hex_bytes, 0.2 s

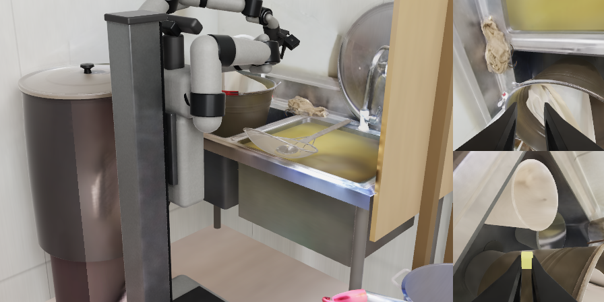R -145 566 2054, -27 65 71, 17 -69 70, 9. L 184 408 2007, 24 91 33, -72 40 -57, 25. Camera 954, 0 36 93, 100 0 0

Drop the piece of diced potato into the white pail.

81D8439607DA8087EEFFF800800800800800800B6F
